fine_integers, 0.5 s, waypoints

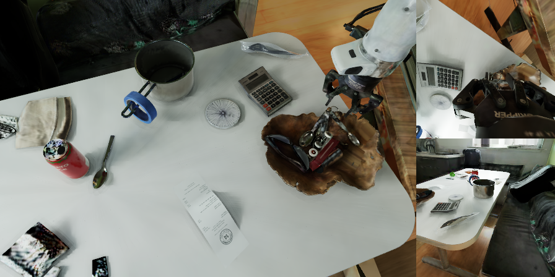R 326 89 70, 0 0 -100, -80 60 0, 54. Camera 640 525 680, 4 -46 -89, -100 -8 -1
32572,8884,7005,-14077,28033,6,5368

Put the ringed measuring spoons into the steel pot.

33205,9252,5380,-13906,28137,55,5358
